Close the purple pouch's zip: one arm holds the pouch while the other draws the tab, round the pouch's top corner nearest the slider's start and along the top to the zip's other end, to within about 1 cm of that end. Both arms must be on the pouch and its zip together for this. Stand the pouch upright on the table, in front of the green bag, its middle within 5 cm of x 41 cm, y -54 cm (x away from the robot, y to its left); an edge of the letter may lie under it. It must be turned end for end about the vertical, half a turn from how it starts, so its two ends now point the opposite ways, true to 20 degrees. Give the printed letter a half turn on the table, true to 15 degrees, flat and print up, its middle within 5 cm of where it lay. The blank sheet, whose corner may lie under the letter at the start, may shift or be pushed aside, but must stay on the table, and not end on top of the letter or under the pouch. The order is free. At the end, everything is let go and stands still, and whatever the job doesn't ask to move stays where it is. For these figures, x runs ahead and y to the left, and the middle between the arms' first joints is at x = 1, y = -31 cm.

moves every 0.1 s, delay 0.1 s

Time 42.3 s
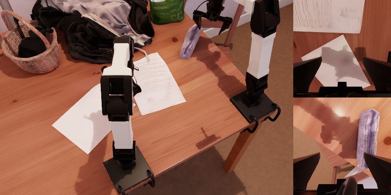C556 R571753513498600498408499539087 L479757435498600502539503408088

hold
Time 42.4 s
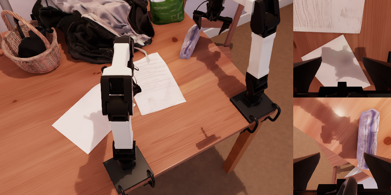C556 R571753513498600498408499539087 L479757435498600502539503408088

done
